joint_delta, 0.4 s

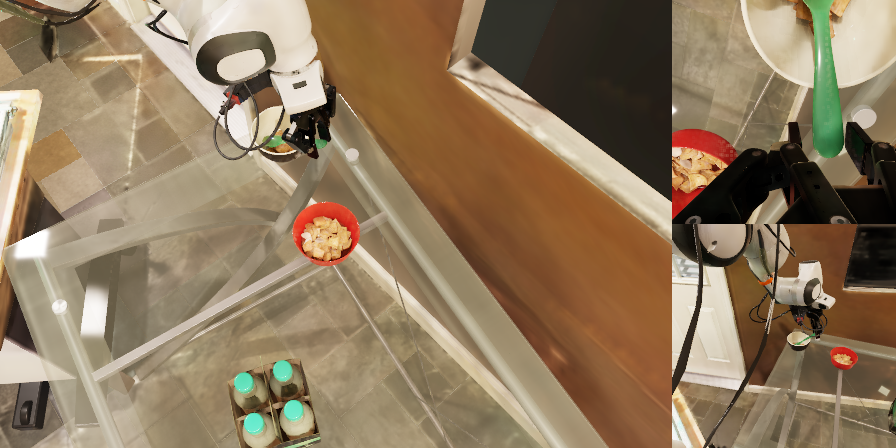R joints 2 37 3 -98 -16 144 52, 712 46 85, 15 -11 -98, 56 83 0, 39. Camera 708 -571 971, 3 45 -89, 100 -6 0

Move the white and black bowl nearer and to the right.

R464384535401557484449499
